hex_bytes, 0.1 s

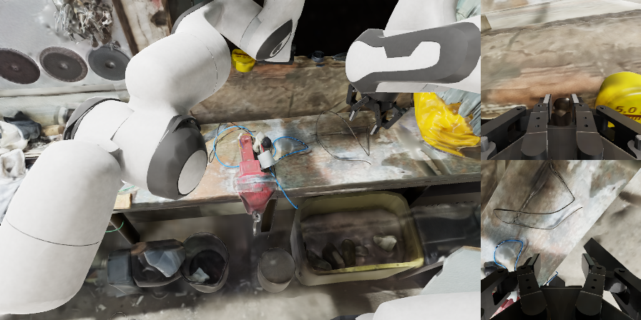R 308 588 497, 0 100 0, 69 0 -73, 52. L 90 626 773, -3 91 40, -100 -4 2, 22. Camera 799, 0 84 55, 100 0 0

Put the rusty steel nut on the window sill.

8008008008008008006208027FF806800800800FF5
